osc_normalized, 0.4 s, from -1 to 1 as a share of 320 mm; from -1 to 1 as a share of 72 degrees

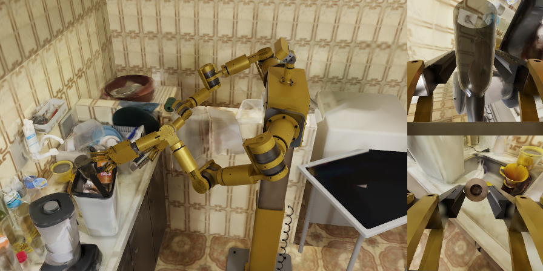R 673 67 137, 63 56 -53, 66 -75 0, 38. L 757 459 403, 87 30 -38, -26 -38 -89, 57. Camera 116 1552 1377, 11 -82 -56, -99 -14 0

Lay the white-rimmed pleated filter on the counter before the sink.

[0.039, -0.021, -0.108, 0.012, -0.012, -0.033, 1.00, 0.000, 0.000, 0.000, 0.000, 0.000, 0.000, 0.65]
